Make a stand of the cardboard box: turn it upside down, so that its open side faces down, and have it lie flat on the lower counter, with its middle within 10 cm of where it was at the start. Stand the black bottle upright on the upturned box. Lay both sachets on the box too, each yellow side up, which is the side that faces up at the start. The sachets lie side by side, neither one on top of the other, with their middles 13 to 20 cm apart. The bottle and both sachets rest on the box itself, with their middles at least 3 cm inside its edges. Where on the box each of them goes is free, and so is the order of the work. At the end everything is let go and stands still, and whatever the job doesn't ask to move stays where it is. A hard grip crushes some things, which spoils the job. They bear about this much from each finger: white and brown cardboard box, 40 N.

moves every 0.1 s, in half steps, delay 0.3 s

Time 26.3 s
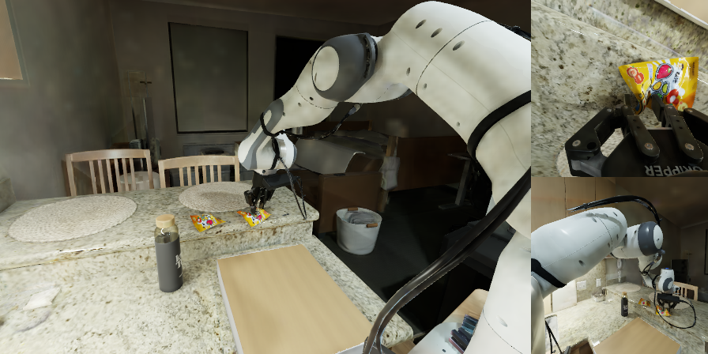C517 R492603481486598515425499433036e546484377

R503500497500502500478
R503500497500502500481
R503500497500502500483
R503484497500502500484
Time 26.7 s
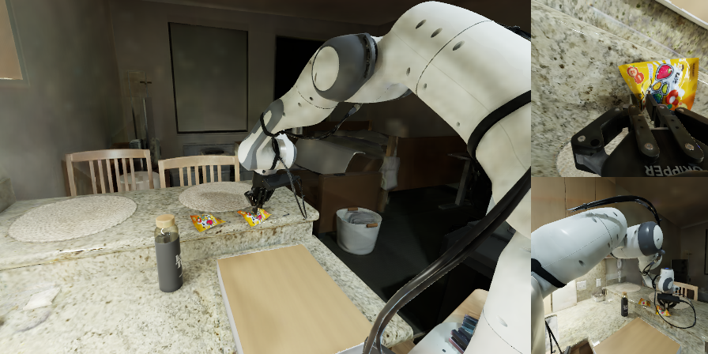C517 R492603481486598515426500433018e546484377

R504466494500502500484
R517436480500508500490
R530410463499514498490
R562418425497530499490
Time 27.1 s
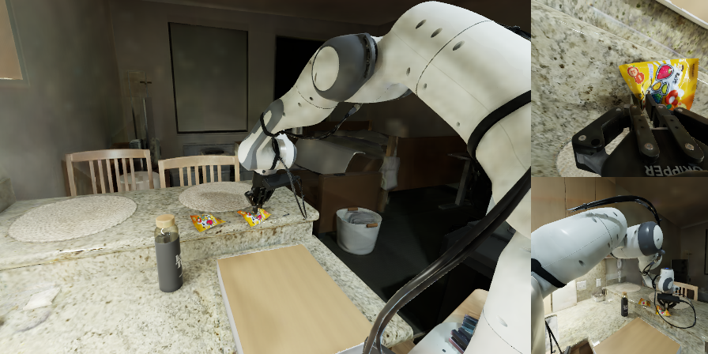C517 R492603481486598515426500433016e546483377

R588436389497544497490
R613466356497556497490
R624484333497562499490
R627494322497566499490
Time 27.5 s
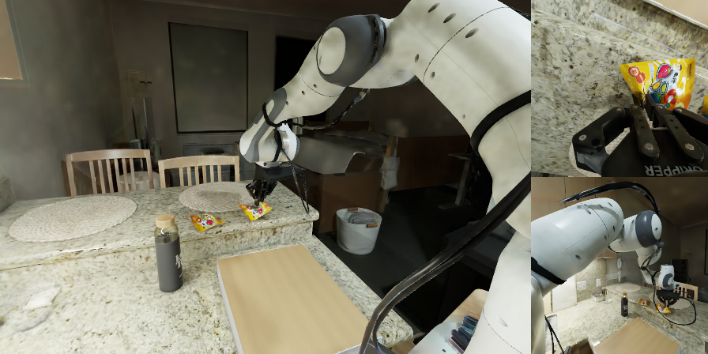C517 R495595479486598517420500440015e547475374

R628496321498568501490
R616504333498562501490
R604512348499556503490
R585532375499544504490
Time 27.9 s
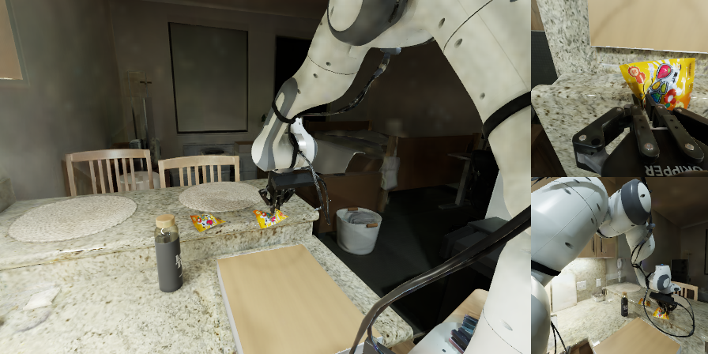C517 R511595461494598520406501466015e548461364

R569550397499536504490
R550564429499524503490
R533576453499516503490
R515576476501510502490
